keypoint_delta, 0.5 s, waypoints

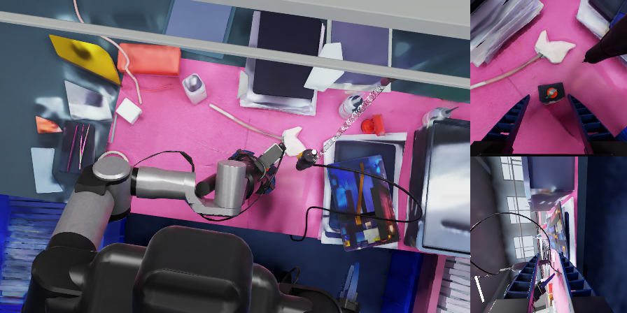R 308 1313 -110, 32 20 93, -6 98 -19, 40. L 77 1375 163, 32 90 30, 67 0 -74, 77. Camera 1417, 0 99 14, 100 0 0

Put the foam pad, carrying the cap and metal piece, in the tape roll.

R500500500500496501500505499 L506499496503500499494500504
